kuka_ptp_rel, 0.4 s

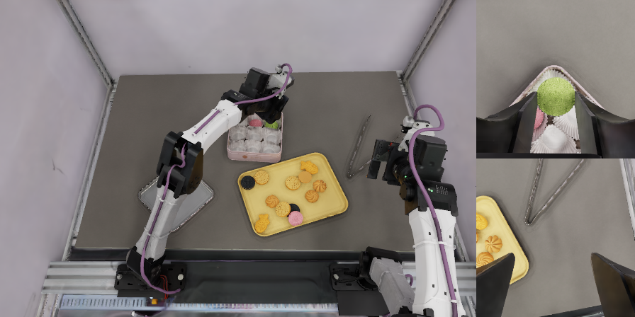R joints -11 47 51 -44 1 0, 241 -351 198, 74 -15 -66, -20 -98 0, 87. L joints -33 140 125 -27 13 12, 515 -66 94, 49 -59 -65, -77 -64 -1, 43. Camera -159 13 965, 49 4 -87, 1 -100 -4

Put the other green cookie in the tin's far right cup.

L: PTP_REL {A1 0.14, A2 0.64, A3 -3.33, A4 3.81, A5 0.10, A6 0.09}
L: GRIP(0.0)
